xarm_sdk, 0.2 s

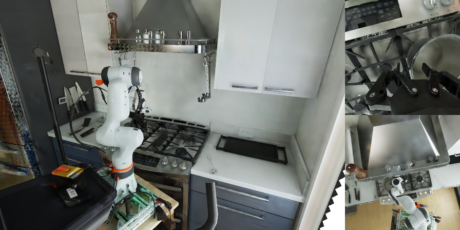R 395 341 131, -2 10 -99, -7 99 10, 68. Camera -502 -835 857, 69 62 -38, 67 -74 0
arm.set_servo_cartesian([395.1, 341.4, 131.5, 174.2, -0.5, -176.0])
arm.set_gripper_position(658)

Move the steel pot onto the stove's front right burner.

arm.set_servo_cartesian([392.3, 341.5, 126.1, 173.9, -0.2, -176.0])
arm.set_gripper_position(257)
